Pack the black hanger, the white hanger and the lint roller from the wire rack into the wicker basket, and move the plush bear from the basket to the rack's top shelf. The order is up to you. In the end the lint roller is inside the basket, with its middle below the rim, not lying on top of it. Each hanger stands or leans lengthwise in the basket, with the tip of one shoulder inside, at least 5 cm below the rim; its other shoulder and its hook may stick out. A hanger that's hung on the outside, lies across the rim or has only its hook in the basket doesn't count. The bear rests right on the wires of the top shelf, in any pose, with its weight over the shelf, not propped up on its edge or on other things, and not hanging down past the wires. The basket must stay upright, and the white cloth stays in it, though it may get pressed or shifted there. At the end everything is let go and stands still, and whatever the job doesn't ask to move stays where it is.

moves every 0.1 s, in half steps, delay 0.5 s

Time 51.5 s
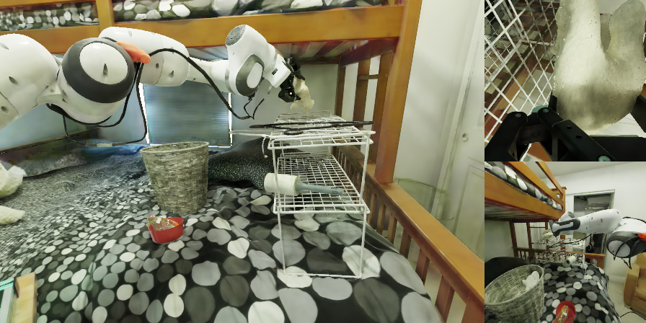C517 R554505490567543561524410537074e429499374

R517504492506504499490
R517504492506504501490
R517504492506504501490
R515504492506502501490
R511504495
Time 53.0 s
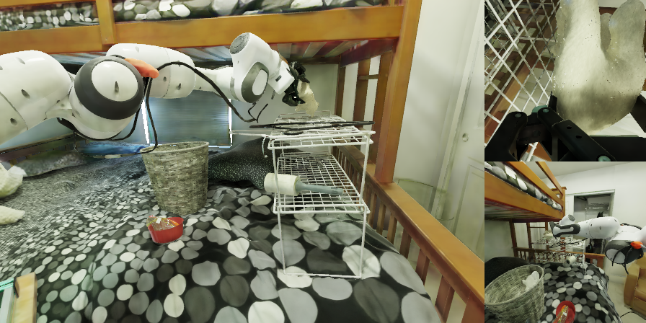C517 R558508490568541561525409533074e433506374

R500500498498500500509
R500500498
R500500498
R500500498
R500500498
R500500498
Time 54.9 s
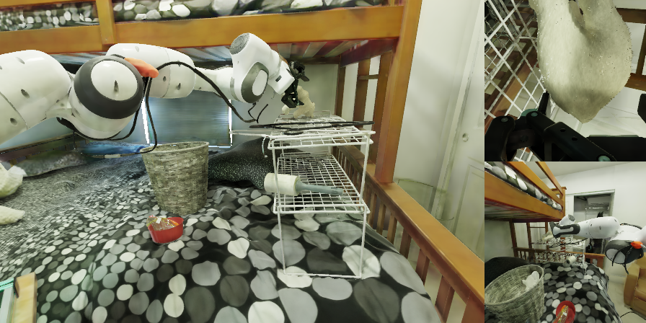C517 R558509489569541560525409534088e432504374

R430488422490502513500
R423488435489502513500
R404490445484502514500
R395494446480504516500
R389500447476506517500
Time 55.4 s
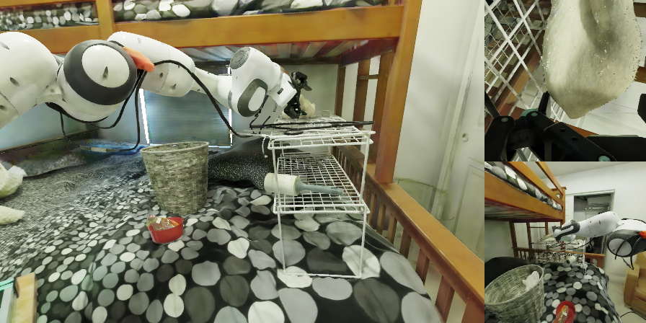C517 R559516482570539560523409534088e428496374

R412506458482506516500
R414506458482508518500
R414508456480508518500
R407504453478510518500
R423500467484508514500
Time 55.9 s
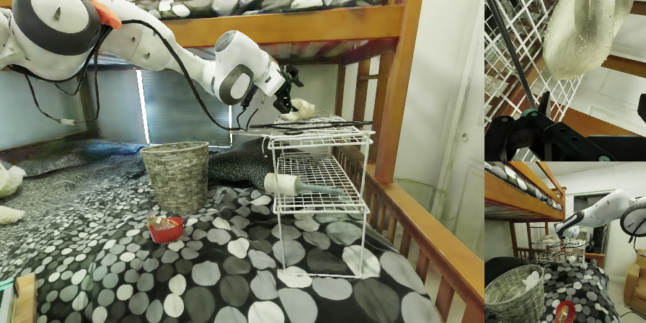C517 R548512473569547555527413542088e416477370

R417502471485506512500
R413508468481506510500
R405510465479506508500
R422506477485504506500
R418512481485502504500
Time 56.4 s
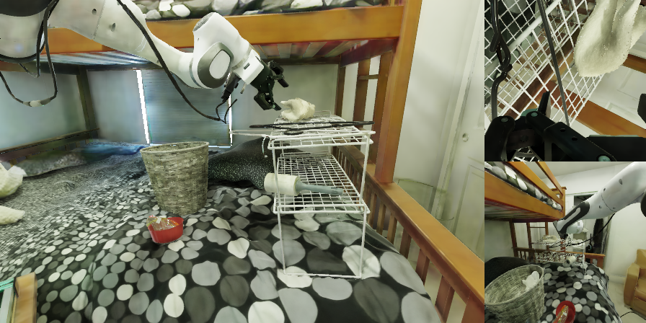C517 R531511466567560543535423553088e399465368

R418518477484502502500
R411522472480502500500
R427516484486500500500
R427522486486498496500
R427528484485498492500
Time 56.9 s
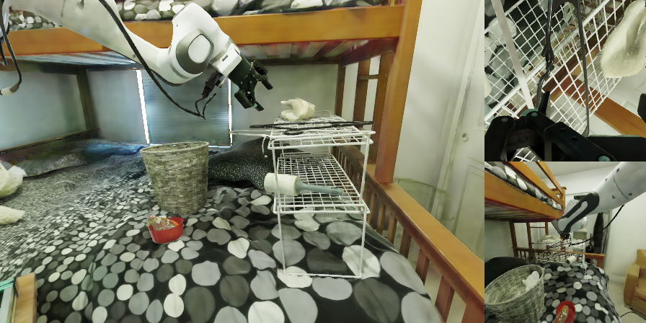C517 R519513460566567534539431560088e388460365

R422534479483498488500
R439522491489498489500
R442526496490496483500
R446528496489494477500
R443536492487494472500
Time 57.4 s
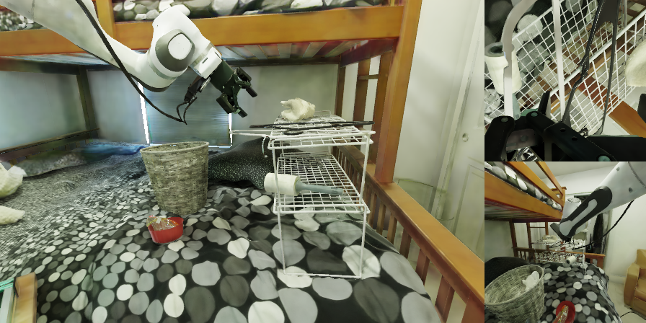C517 R505519454566570525538439569088e377457362

R456522499491496475500
R456522501491496473500
R456524499489494471500
R450532496487492468500
R462520502491494473500
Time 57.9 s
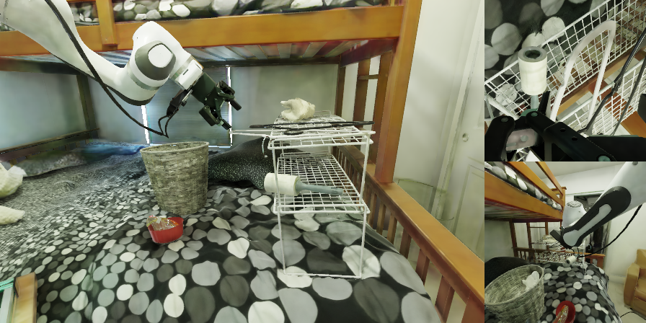C517 R492529449568570520534445577088e366457360

R468528502489498471500
R476536501487500468500
R478550502486502466500
R485538510491502471500
R510542517491510471500
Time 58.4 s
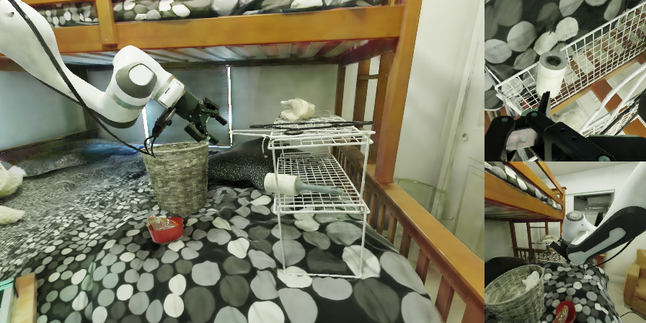C517 R483538446573566517526449582088e354463362

R536546522493516473500
R555556526493522475500
R577558533494528479500
R588556542496532481500
R591552548498530484500
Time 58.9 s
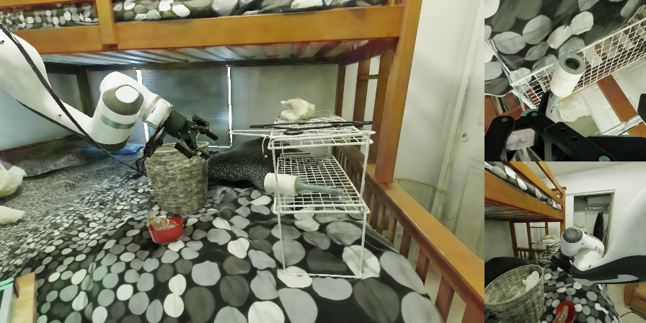C517 R477549441581558510522455586088e343476369

R573542550500524486500
R561540549499520490500
R549538546499518492500
R541538545501516494500
R538536542501512494500
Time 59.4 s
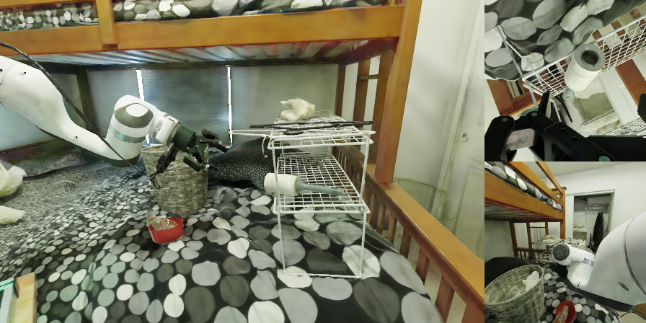C517 R487558439586550494531456584088e342490378

R534536540503510494500
R528534537502508496500
R524534537502508496500
R520534536502508498500
R518534536502506498500
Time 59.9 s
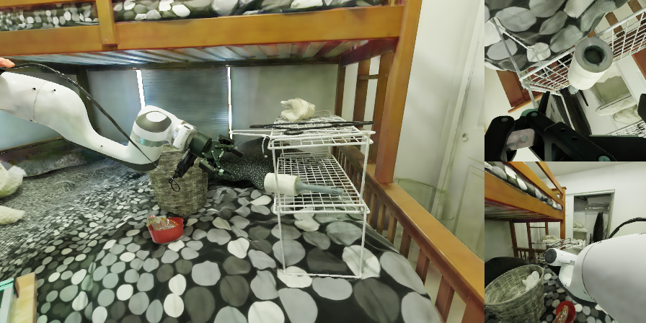C517 R498562441587546481541456580088e351501387

R518534534502506498500
R514532534
R511530531
R507528531
R503526530
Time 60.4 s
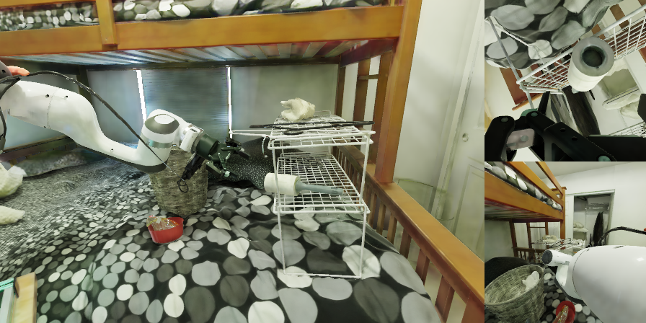C517 R502564442587544476544455578088e355505389

R501526530
R501526528
R501522526
R504514521
R502506514
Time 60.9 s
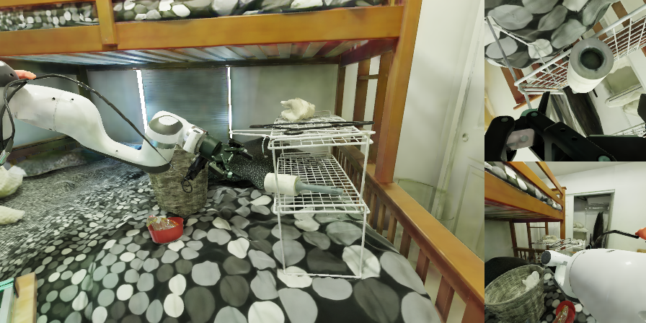C517 R504565443587543475545455577088e357507390

R501500508
R498498502
R496496500
R496496498
R496496498
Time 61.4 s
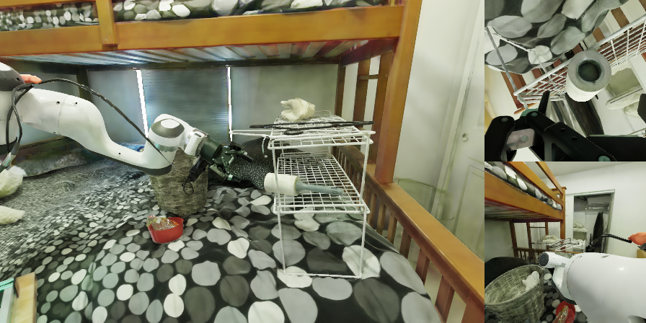C517 R504568446586544475545454577088e358509391

R496496498
R496496498
R496496498
R496496498
R496496498
R496496498
R496498496
R498498496
R498500496
R498500496
R498500496
hold
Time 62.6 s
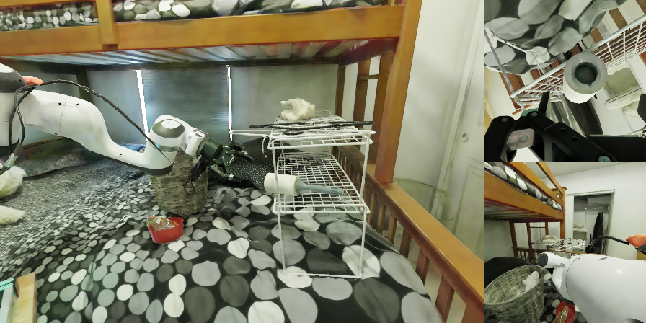C517 R505568447587543475545454577088e359510391

hold
hold
hold
hold
hold
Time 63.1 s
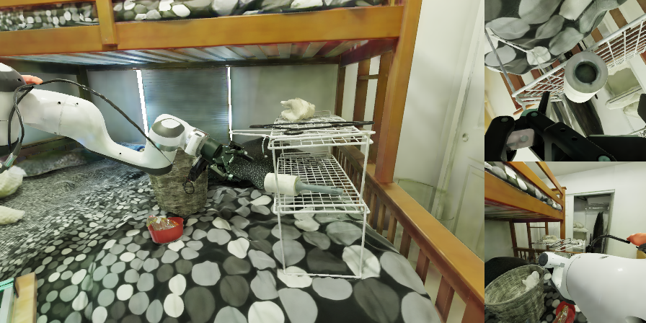C517 R504568446586544475545454576088e359510391

R528514497498500496491
R553528492499502492491
R565534491499502490493
R581542493499502488500
R583542499501500488500
R572538506501498488500
R564532507501496490500
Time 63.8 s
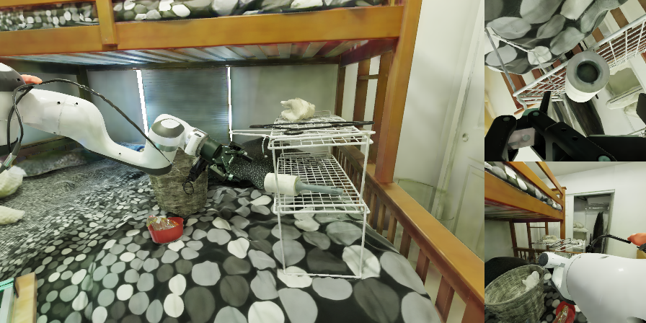C517 R505568446586544475546454576082e359510391

R553528510501496492500e547530509
R545526511501496494500e544522507
R537522514502496496500
R533520514
R531518512
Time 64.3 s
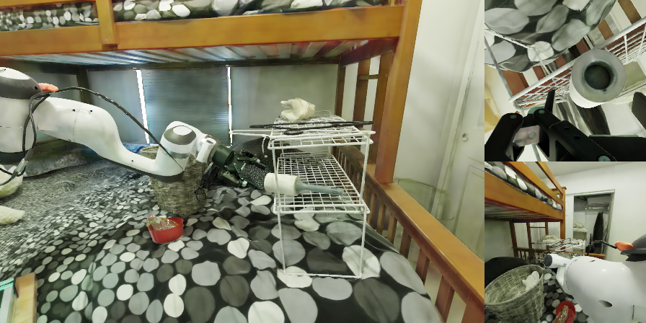C517 R516572440587541471547453575079e366514394

R531518512
R533520510
R533520510
R531520510
R527518513
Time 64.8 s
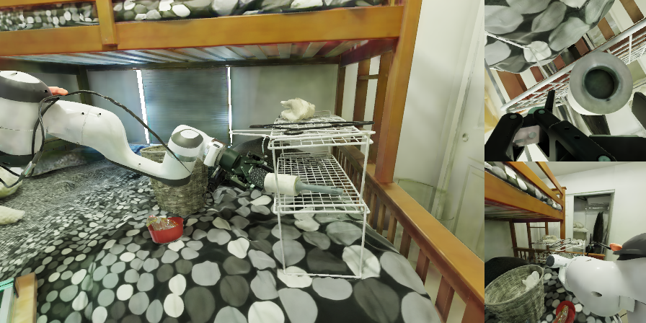C517 R521574439587540472546452575079e370516394

R521518514498496496500
R516518516498496496500
R514518516498496496500e520510502
R514516516e520510502
R517516514
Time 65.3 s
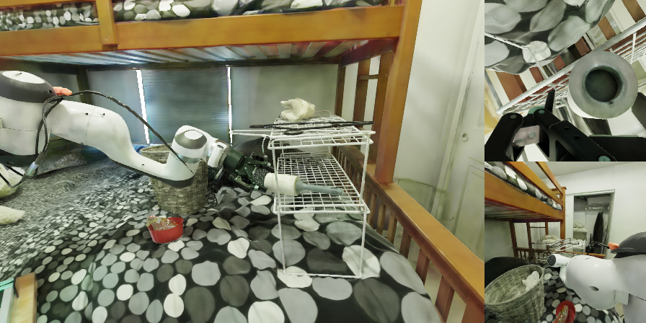C517 R524574438587540472547452574079e372516395

R515514512500496498460
R513508510500498498460
R508504505500498498460
R502502502500498498460
R498502502500500498460
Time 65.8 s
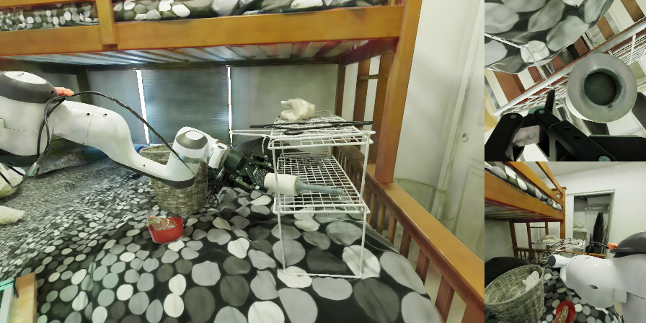C517 R524575439588539472546452575079e374516395

R498502500500500498460
R498502500500500500460
hold
hold
hold
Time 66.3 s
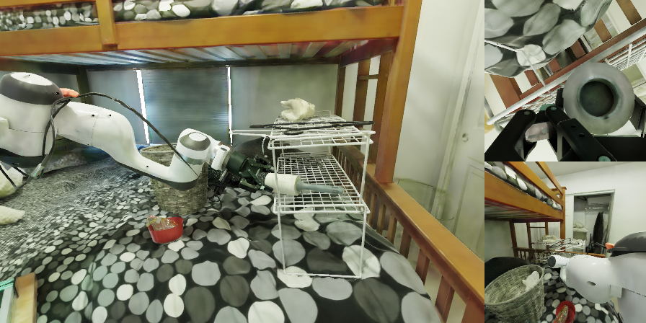C517 R526576440588539473545452575063e376517395

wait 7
R477484509
R458464519502498502490
R431456522501490506490
R412446514503486510490
R405446500502484516490
R401448487500482520490
R400452479499480524490
R402456477499478526490
R400460475497478526490
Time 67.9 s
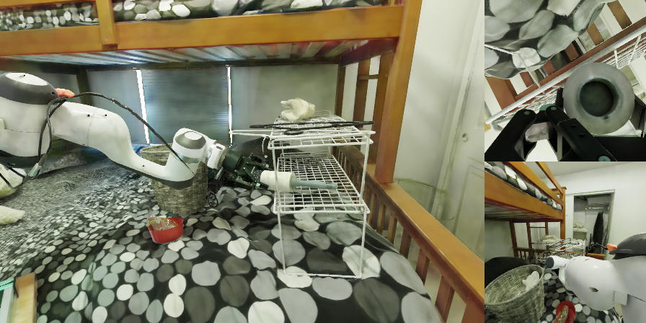C517 R521575445589538477541451577063e372516394

R398462475497476528490
R402466475497478526490
R424476473495484524490
R435480473496486522490
R446484476496486520490
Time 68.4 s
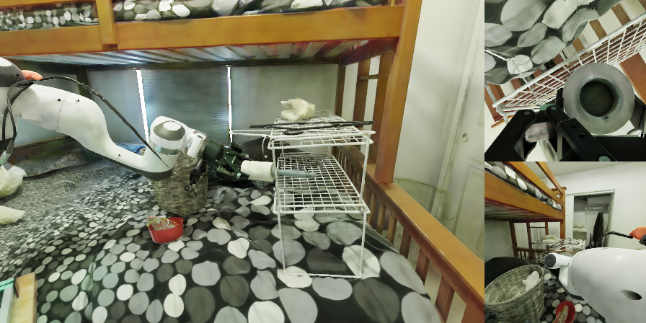C517 R503567449589545491532452581063e357504389

R452484477496486518490
R456484477496488516490
R460486477496490516490
R466488478496490514490
R470490479496492514490
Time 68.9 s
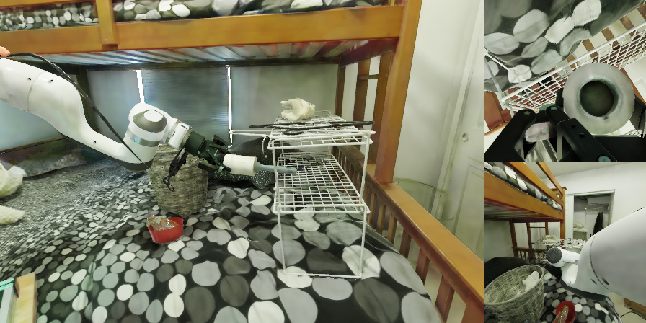C517 R491563450586551500528454584063e350492383

R472490479497492512490
R474490479495492511490
R474490479495492511490
R480492478495494509490
R486494478497496510490
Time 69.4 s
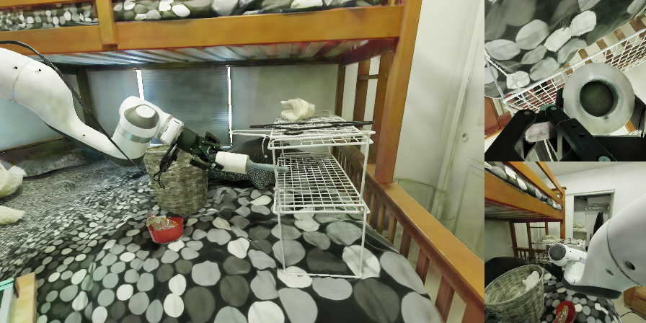C517 R484560450584555505525455586063e348486379

R491496477497496510490
R494496477495496508490
R494496479495496508490
R494496479495496508490
R494496483497498508490
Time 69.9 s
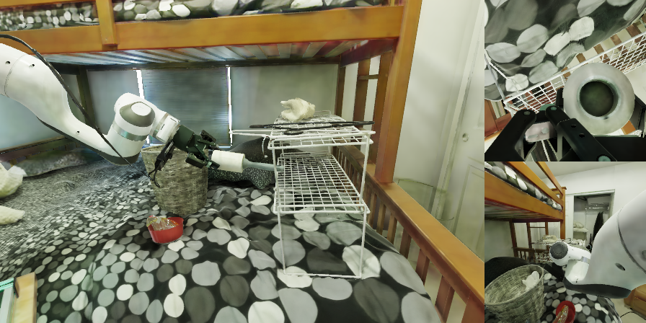C517 R481559450582556507523455586063e347483377

R493498489499498508490
R494498495
R496500500
hold
hold
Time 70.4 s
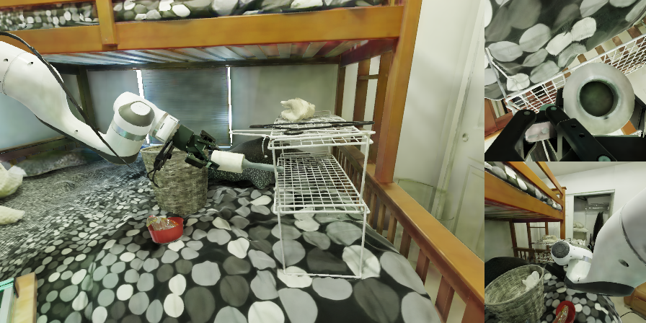C517 R481559448582557507523457587063e347481376

hold
hold
hold
hold
R467478504488490501490
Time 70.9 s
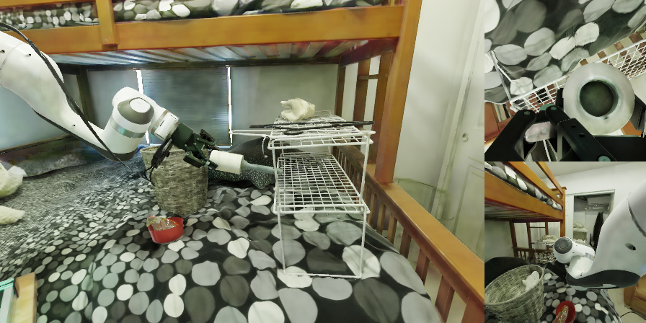C517 R480559447579561508524458588063e348476373

R433456509477480506490
R400436509467472510490
R381426505464468518490
R373428500461468524490
R374432496461466528490
R377438500459466528490
R379440505461464528490
R389446518465466526490
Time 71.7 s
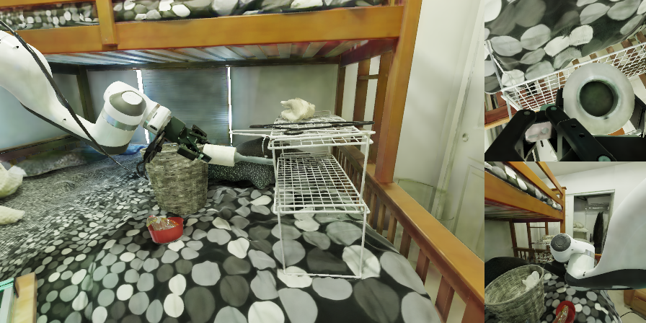C517 R472552450579560509514468594063e345473368

R400446527471468523490
R414448533475470521490
R421450539480472520490
R425450544482472520490
R424450550484472518490
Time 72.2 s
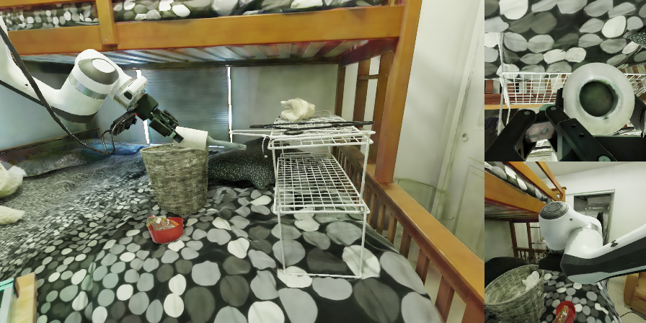C517 R449539451571570509494492600063e345459350

R441460540488478515490
R438464547490478515490
R436464553490478517490
R429462562490474519490
R446464552494480515490
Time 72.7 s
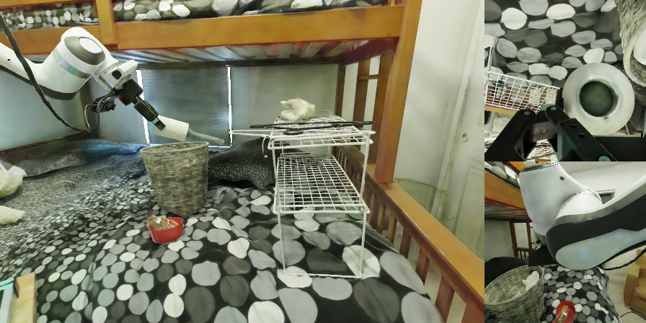C517 R433531458561578512475505597063e351452342

R445464556496480518490
R441466560494480519490
R432466569494476521490
R445468556494482515490
R443470558494480515490
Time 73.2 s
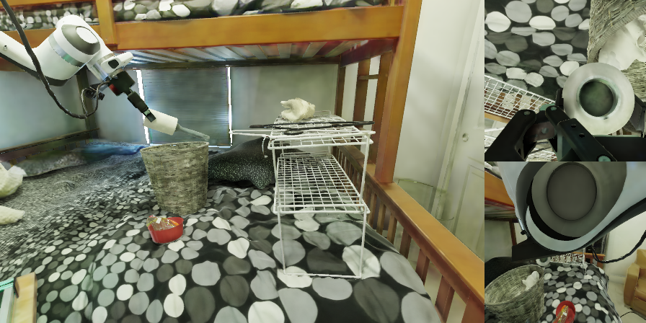C517 R422527466553583516460508591063e357450342

R441474562494478517490
R434476571492476519490
R451482557492482513490
R467514557490486515490
R480548556488488519490
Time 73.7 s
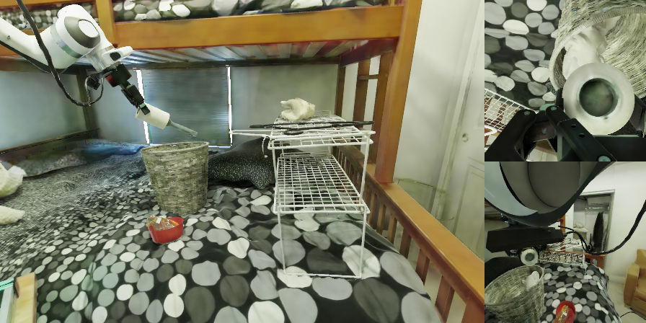C517 R413522477543588521446506584063e361450346

R487566559486488521490
R504582551484492518490
R513590544484496518490
R516596536484498518490
R511574529488500515490
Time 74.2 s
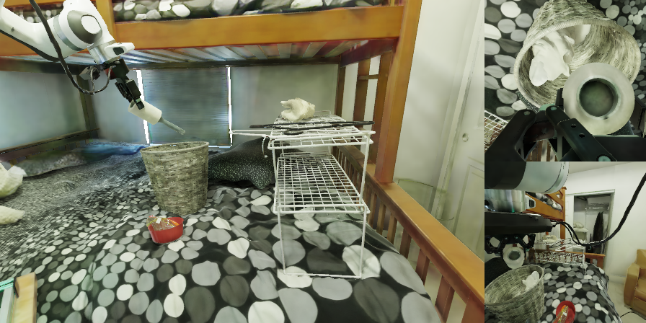C517 R403520487528593524434500575063e363454353

R509574527488500515490
R505578527488500515490
R505588527486500517490
R509598529484500516490
R511604529484502516490
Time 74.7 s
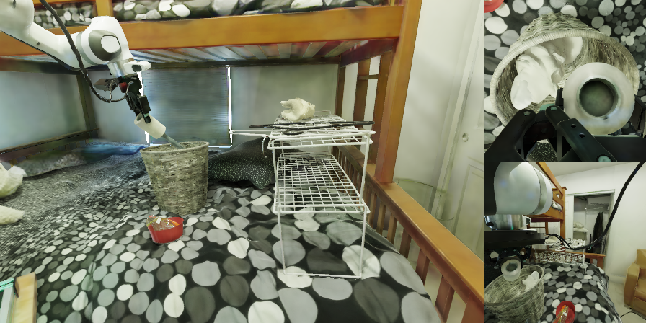C517 R406534492517597518432498573063e364460364

R511600531484502516490
R509602531484502516490
R505598531486500515490
R503592528486500515490
R497568524489500511490
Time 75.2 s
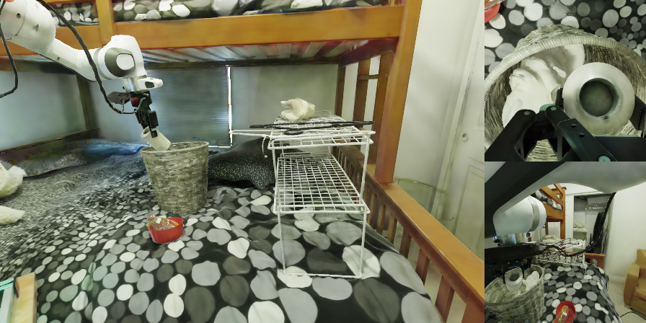C517 R409548494509599512432497574063e367468372

R496558522491500511490
R494550521493500511490
R492546519493500511490
R494544517493500511490
R494542515493500509490
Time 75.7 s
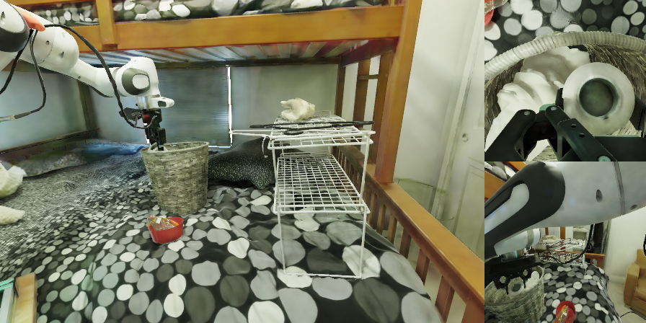C517 R413565496503600504433499574063e372478381

R492538513493500509490
R490534513495502509490
R491532511495502509490
R491532509495502509490
R491532507493502509490
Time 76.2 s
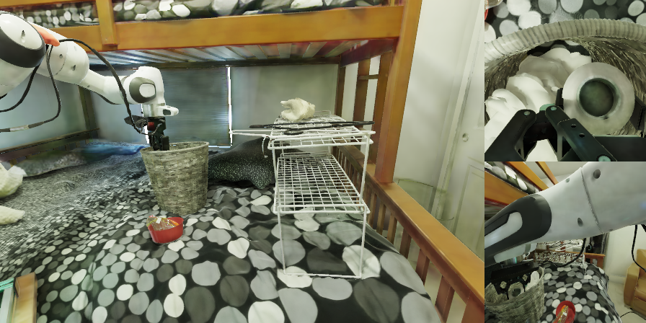C517 R414572498500600500433500575063e375485386

R489528505495502509490
R490526503495502509490
R488524501495502508490
R488524499495502508490
R488522499495502508490
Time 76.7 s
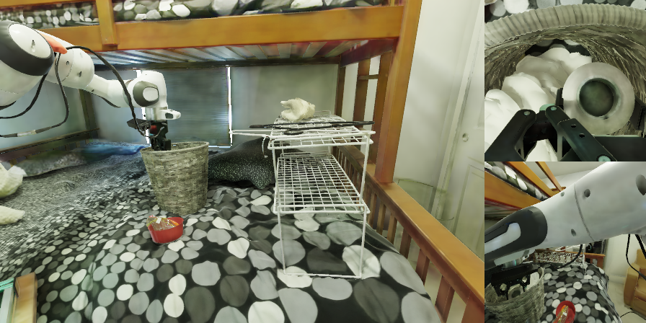C517 R414575500499600499433500574063e377489388

R490520499495502508490
R494516499495502506490
R498508500
hold
hold
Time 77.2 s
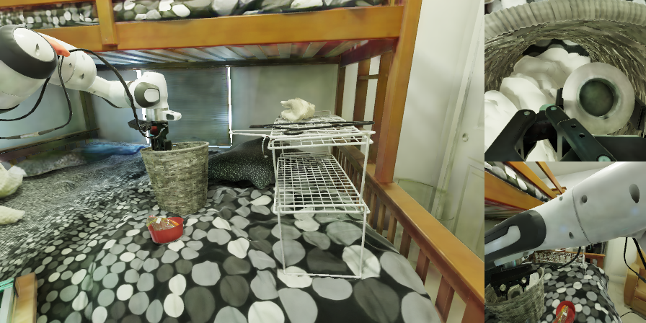C517 R414577500497600498433499574063e378491389

R500492504
R497490506
R498490504
R500492502
R500496500
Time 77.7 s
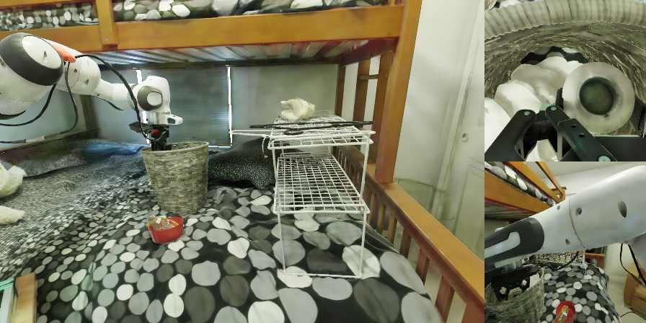C517 R413580499494600496433500575063e379494390

hold
hold
hold
hold
hold
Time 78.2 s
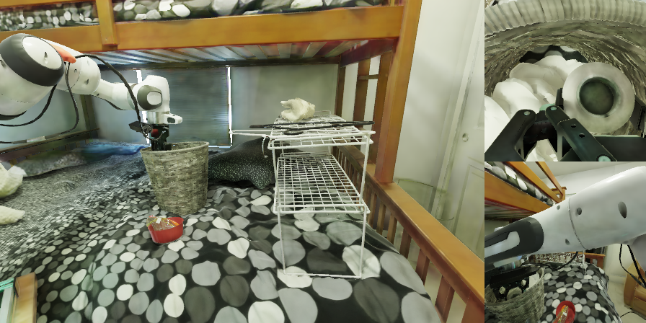C517 R413579500495600496434499575063e380494390

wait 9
R500500496500500498517
R500500498500500498517
R500500498500500498517
R500500500500500498511
hold
hold
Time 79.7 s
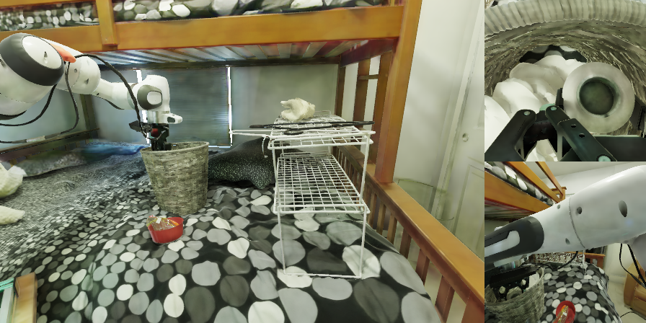C517 R413579500494600496434499575063e380494390

R502504500
hold
hold
hold
hold
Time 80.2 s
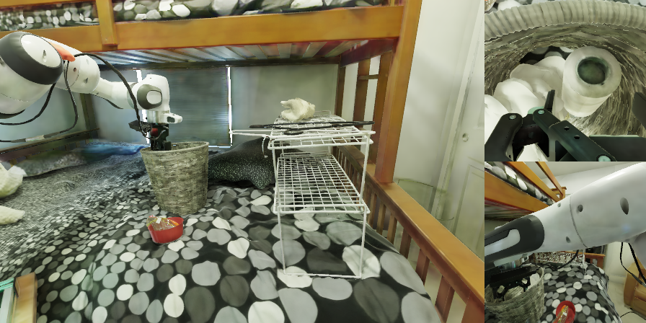C517 R413578500494600496434499575080e379493390

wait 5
R505456507509490491500
R511410509518480484500
R513370508525472477500
R510346497529468475500
R529350477527472479500
R549364459522474482500
R566404447515482492500
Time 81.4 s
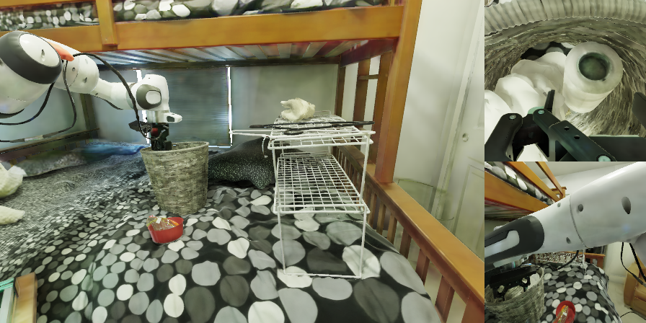C517 R415576502500600500433500574080e377489388

R575436444508486497500
R578458446506490499500
R553476462504492498500
R552478468504494500500
R556474470504494500500
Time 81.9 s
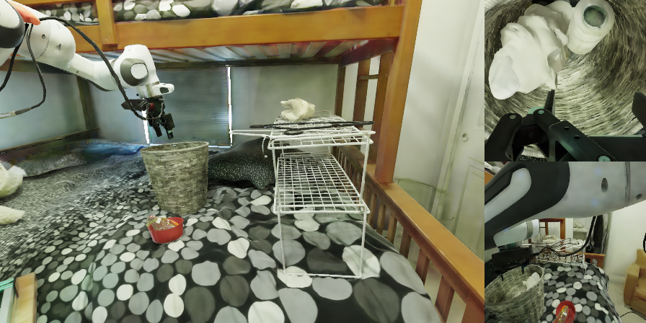C517 R421549503516597517424501565080e371475379

R568466467504494498500
R555472474504494500500
R559470472504494500500e533476476
R563468473504494498500
R572464472506492499500
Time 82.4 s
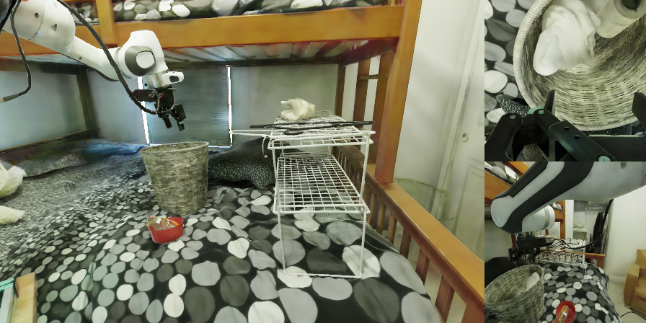C517 R435541495517596522423499564080e374466372

R553472480506492499500
R555472480506492499500
R559472480506492497500
R571470478509492495500
R556476482506492497500
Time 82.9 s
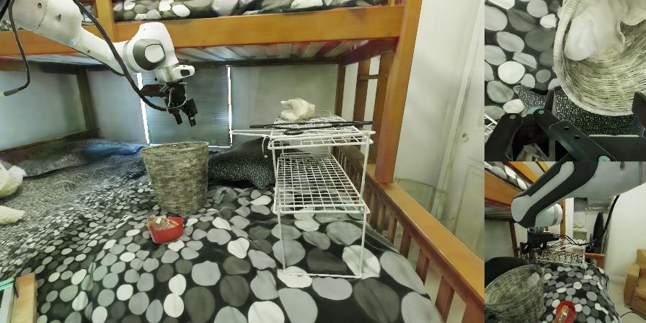C517 R447536490519595523424500565080e378463370

R563478479507492495500
R568478481509490493500
R581476481509490489500
R562482485507492493500
R566482483509490491500
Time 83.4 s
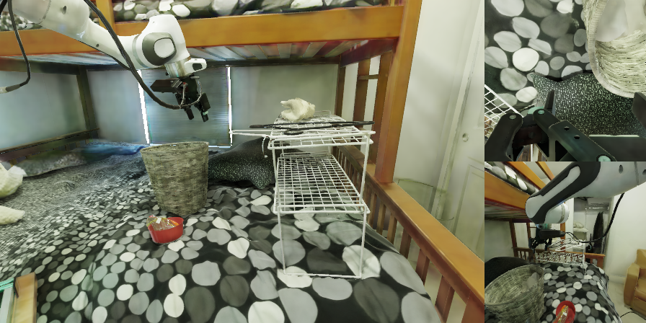C517 R460531486522594527424499565080e382461367

R570482488511490489500
R582482487514490485500
R562488489511490491500
R566490489511490489500e527496489
R569488492513488487500
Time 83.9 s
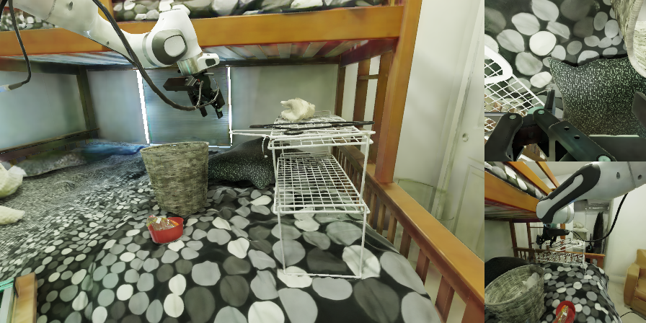C517 R475528481527591531423501564080e386460365

R575488494516488486500
R561490495511488489500
R553490496511490491500
R544490501511490493500
R540490504511490493500
